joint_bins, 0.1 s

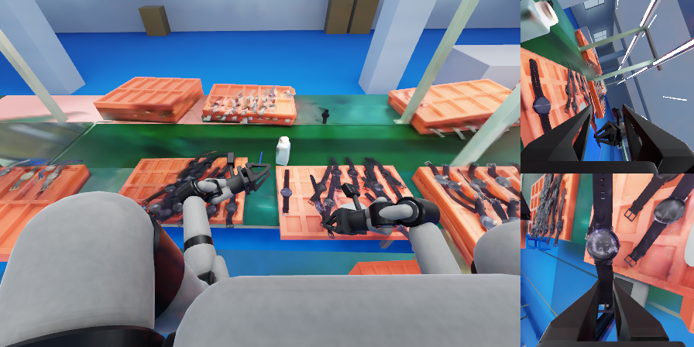R joints 24 25 11 -135 46 81 -8, 402 -145 107, 35 54 -76, 19 -84 -51, 19. L joints 5 -5 16 -96 26 72 -64, 548 42 200, 43 -90 12, -30 -2 95, 48. Torso joints 703. Base. Camera 64 58 683, 70 1 -72, 0 -100 -2

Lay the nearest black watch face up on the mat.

127 126 128 133 134 125 119 15 128 128 128 128 128 128 128 135 128 128 128 128
